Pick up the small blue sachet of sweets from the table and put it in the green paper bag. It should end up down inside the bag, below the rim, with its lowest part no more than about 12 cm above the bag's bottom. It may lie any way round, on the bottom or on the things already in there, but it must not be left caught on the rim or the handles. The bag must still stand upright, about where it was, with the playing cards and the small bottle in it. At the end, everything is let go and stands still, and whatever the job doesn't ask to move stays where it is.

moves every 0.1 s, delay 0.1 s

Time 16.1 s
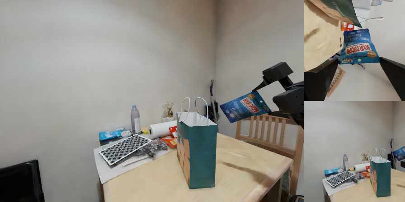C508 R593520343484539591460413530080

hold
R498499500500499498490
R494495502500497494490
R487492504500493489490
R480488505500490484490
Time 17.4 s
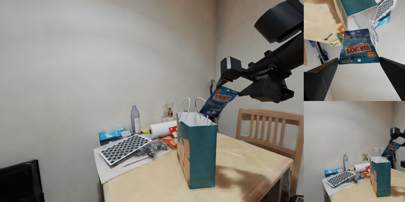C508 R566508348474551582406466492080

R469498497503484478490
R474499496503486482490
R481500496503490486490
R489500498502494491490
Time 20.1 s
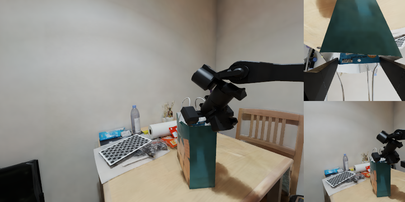C508 R547542363484575564403499477081

hold
hold
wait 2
R500495499
R500490499
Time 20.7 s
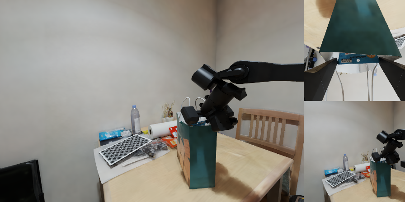C508 R547542363484575564403499476085

R500487498502500500500
R501487498
R501488496503500500500
R502487496503500501500
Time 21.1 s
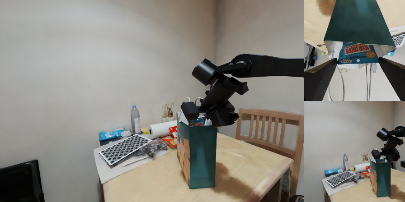C508 R547536362483573566403499476085

R502489495503500501500
R501488494503501501500
R502489493503501500500
R502490492503500500500
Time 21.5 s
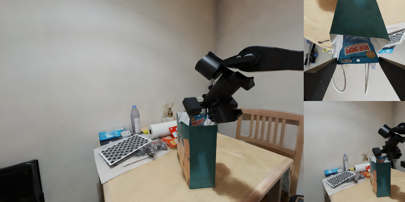C508 R547532360483570569403500476085

R502491491503500501500
R502491491
R502495494
R501499498
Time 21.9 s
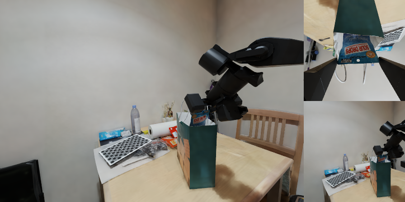C508 R548528357482568571403500476085

hold
hold
hold
R499503502
R498507504
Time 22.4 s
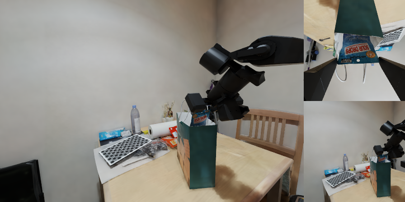C508 R548528357482568571403500476085

R497509505499500499500
R497509505
R498505503
R498504503499500500500
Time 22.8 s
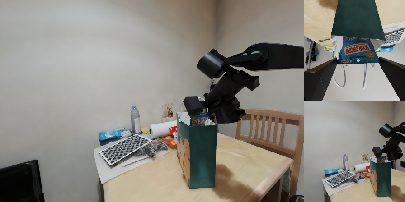C508 R547531359483568571403500477085

R497505503
R497506503498500500500
R497505503
R497505503
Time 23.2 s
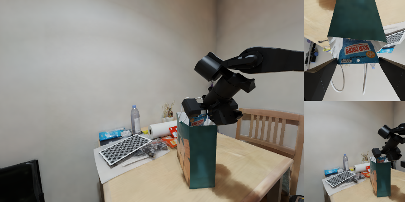C508 R546533360483570570403500476085

R497504503
R498504502
R497504502
R497503501499500500500
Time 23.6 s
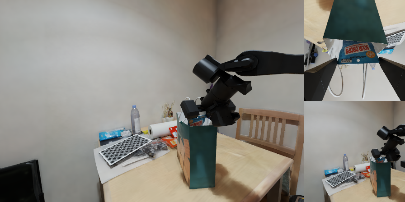C508 R545535361483570569403500477085

R496503501
R496503501
R496503501
R496501500
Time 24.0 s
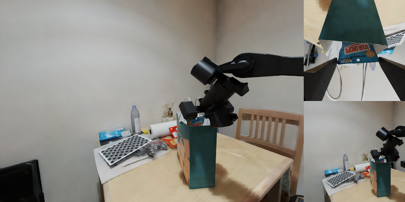C508 R544536361483571569403500477085

R496501501
R495500500
R496501500
R496500500
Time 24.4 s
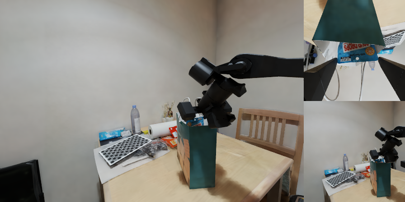C508 R543536361483570569403500477085

R498501500
hold
hold
hold
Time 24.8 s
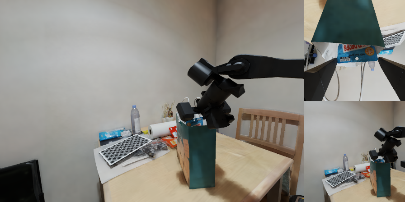C508 R542537361483571569403500477085

hold
R503501500
R506501501
R508500500
R509500500
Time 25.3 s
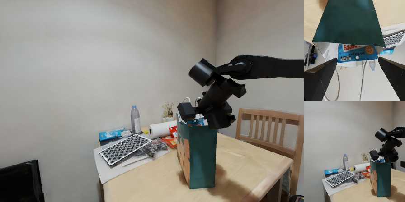C508 R544537361483571569403499477085

R507497499
R506493498
R504491497
R504490496501500500500
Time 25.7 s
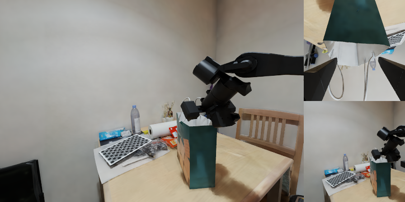C508 R546535361483571569403499477085

R504490495502500500500
R503491495
R502492495502500500500
R503491495
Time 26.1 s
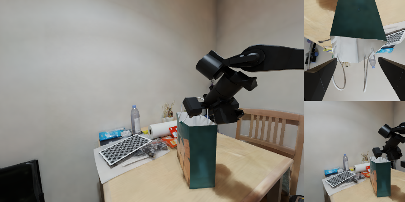C508 R547532359483569570403500477085

R503492494502500501500
R503490494
R502495497
hold
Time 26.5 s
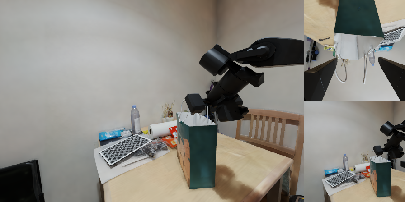C508 R548529357482567572403499477085

hold
hold
hold
hold
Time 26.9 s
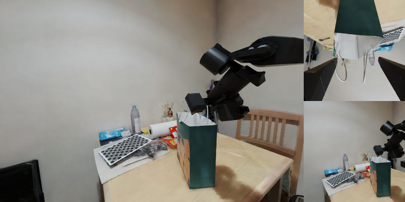C508 R548528357482567572403499476085

hold
hold
hold
hold
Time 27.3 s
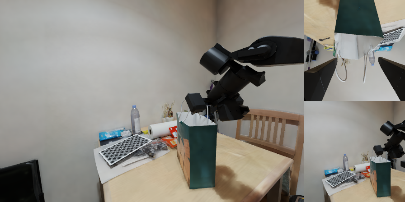C508 R548528357482567572403499476085

hold
hold
hold
hold
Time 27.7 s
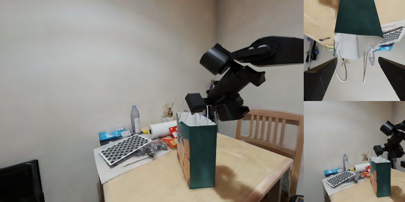C508 R548528357482567572403499476085

done
